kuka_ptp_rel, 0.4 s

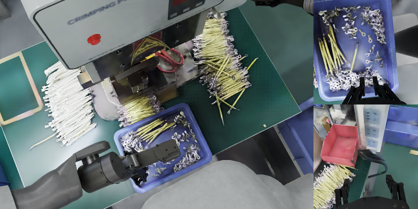R joints -2 32 31 -96 -2 40 63, 474 -431 144, 77 32 -56, 38 -93 0, 72. L joints -92 43 120 -133 -69 50 -2, 208 48 51, -2 -32 -95, -100 9 0, 17. Camera 129 47 1061, 20 -10 -98, -45 -90 0

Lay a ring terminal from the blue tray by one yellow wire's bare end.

L: PTP_REL {A1 -0.56, A2 -2.00, A3 1.11, A4 -0.30, A5 -2.54, A6 -1.73, A7 2.89}
L: GRIP(17.7)
